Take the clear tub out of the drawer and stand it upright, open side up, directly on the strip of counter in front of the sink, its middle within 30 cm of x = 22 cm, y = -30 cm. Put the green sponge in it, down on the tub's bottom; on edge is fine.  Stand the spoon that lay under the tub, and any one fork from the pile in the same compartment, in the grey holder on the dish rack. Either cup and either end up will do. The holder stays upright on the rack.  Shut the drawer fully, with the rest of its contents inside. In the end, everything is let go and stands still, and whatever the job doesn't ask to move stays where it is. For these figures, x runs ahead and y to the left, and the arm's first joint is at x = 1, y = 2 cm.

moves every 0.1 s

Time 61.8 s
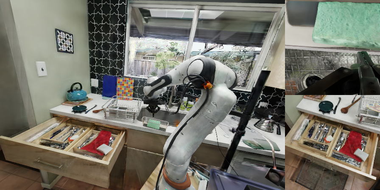C518 R536614461516599501405516526000e574509358

R473466481498502500500
R479471481497502501500
R485479483497502501500
R492488486497502501500
R495493488497502501500
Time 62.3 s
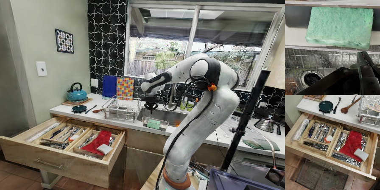C518 R532608459517599502405516526000e575509356

R495494488497502501500
R495495489497502501500
R495495490497502501500
R496495494
R498497497
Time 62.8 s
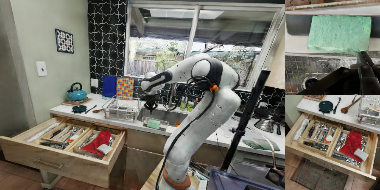C518 R530607456516599499405516527000e576509355

hold
hold
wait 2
R490500496500499501500
R479499490500499502500
R467497484501498504500
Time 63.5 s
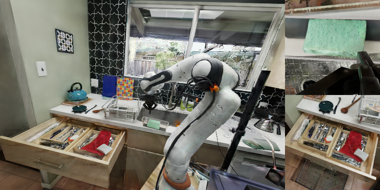C518 R527606455514599499405514527000e576509355

R460496479501498505500
R458496476501497505500
R472498481501498504500
R472501483501498504500
R469503483501498505500
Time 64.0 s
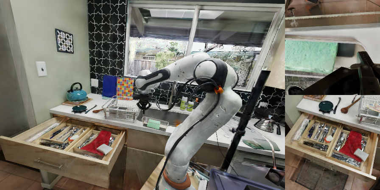C518 R513604448510599499404510524000e576509354

R461504482501498506500
R467505486501498505500
R464508490502498505514
R461511493502499505509
R456514494502499505506
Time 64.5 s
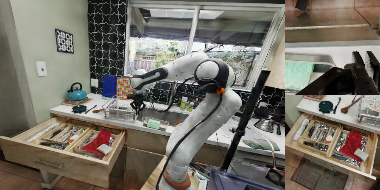C518 R500604441505600499403505522011e575509355

R464514497502499504500
R462517500502499503509
R460519503502499503511
R454521503502499503507
R462518505502500502500
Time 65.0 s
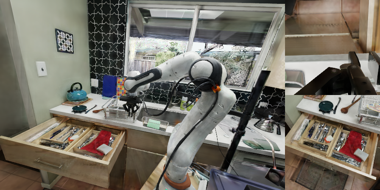C518 R486608438501600499402501520020e569508358

R460518507502500502510
R458518508502500503511
R453520508502499503508
R461517508
R460519508502500502510
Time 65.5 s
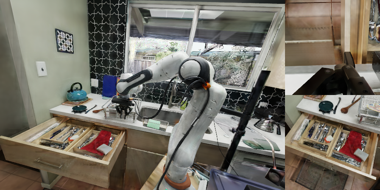C518 R472612436498600499402498519031e559508362

R457519509502500502510
R453521508502500503507
R461518509502499502500
R460520509502499502510
R457520509502499503510
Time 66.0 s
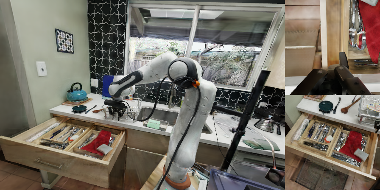C518 R458617435495600499402496518047e549508366

R452521508502499503508
R461519508502499502500
R460520509502499502510
R457521509502499503510
R453522509502499503508
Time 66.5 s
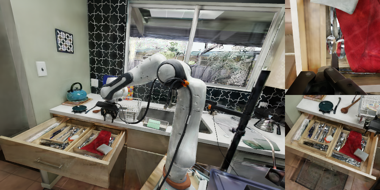C518 R444622434492600498402493517061e538511368

R461520509502499503500
R459521510503499502510
R457521510503499503510
R452522509502499503509
R460520509502499503500
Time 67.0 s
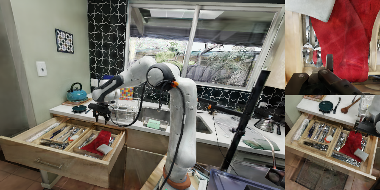C518 R430626432490599498402490516071e527514370

R459523510502499503512
R458525511503499503512
R454527511503499504509
R462524511502499503500
R462529513502499502506
